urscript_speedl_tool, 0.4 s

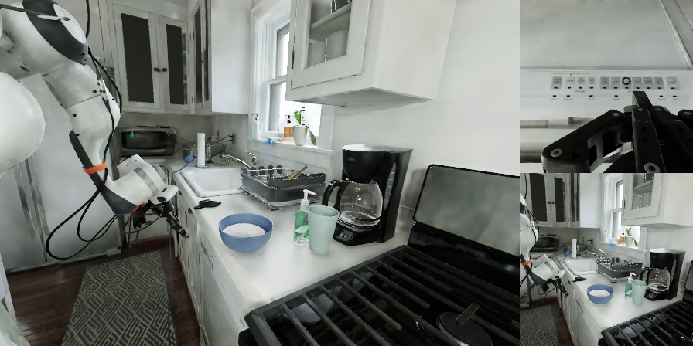R -292 427 785, 42 87 24, -50 0 87, 0. Camera 365, 1 21 98, 100 -4 0

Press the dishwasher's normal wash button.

speedl(in_tool([0.032, 0.021, 0.093, 0.00, -0.11, 0.00]), a=5)
rq_move(255)
